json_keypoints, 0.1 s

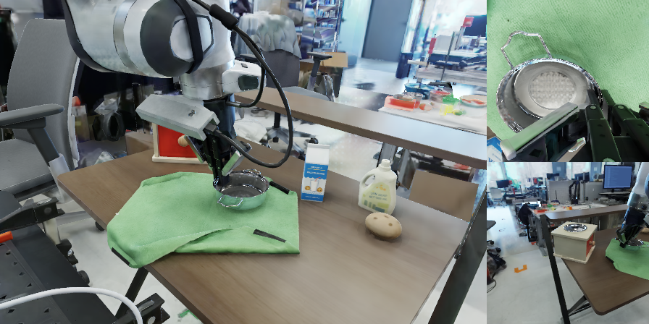R 610 66 31, 18 2 -98, -13 99 -1, 9. Camera 245 -346 311, 65 64 -41, 71 -70 4
{"arm": {"points": [588.5, 64.3, 148.8, 611.8, 51.5, 30.9, 608.0, 80.6, 30.6]}}

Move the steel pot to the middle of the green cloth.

{"arm": {"points": [581.3, 63.7, 154.0, 602.6, 56.1, 35.8, 600.2, 76.1, 35.7]}}
